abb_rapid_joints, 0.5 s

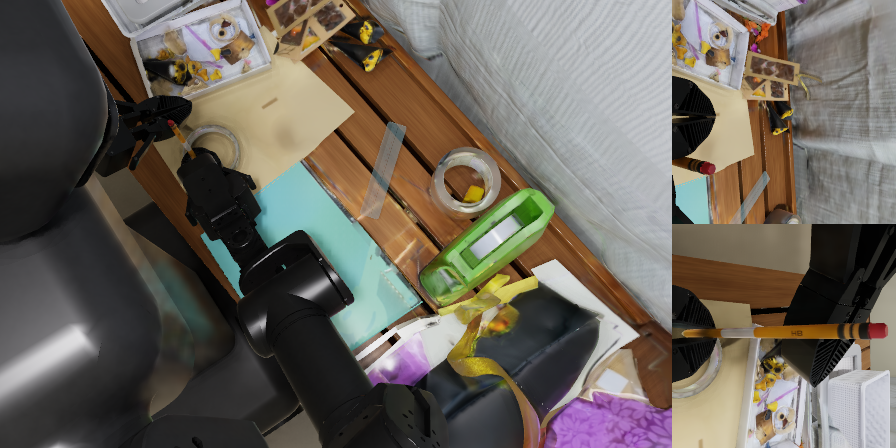R joints -32 -24 103 -85 -24 1 2, 149 147 87, 1 84 -55, 100 -1 0, 7. L joints 58 21 -19 -112 6 -15 27, 170 190 169, 86 1 -50, 1 -100 -1, 0. Camera 156 -214 1119, 11 16 -98, 83 -55 0
T_ROB_R: MoveAbsJ [-31.5,-23.9,103.1,-84.7,-23.8,1.4,1.6], vmax, fine, tool0;
T_ROB_R: g_MoveTo 6.6;
T_ROB_L: MoveAbsJ [58.0,21.2,-18.6,-112.3,6.2,-14.7,26.6], vmax, fine, tool0;
T_ROB_L: g_MoveTo 0.0;

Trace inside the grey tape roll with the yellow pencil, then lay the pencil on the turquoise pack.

T_ROB_R: MoveAbsJ [-29.7,-22.7,101.1,-82.7,-22.3,1.6,2.8], vmax, fine, tool0;
T_ROB_R: g_MoveTo 0.0;
T_ROB_L: MoveAbsJ [59.1,24.2,-16.0,-112.2,9.8,-16.8,24.7], vmax, fine, tool0;
